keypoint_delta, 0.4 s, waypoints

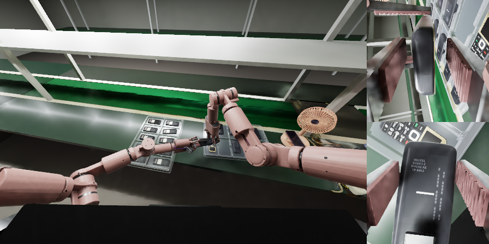R 167 624 455, 14 99 9, 44 2 -90, 49. L 115 619 437, 91 24 33, -23 97 -8, 35. Base. Camera 761, -1 71 70, 100 1 0

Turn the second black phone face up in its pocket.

R500500499504500493496500512 L499498501505484502497518499 B500500500
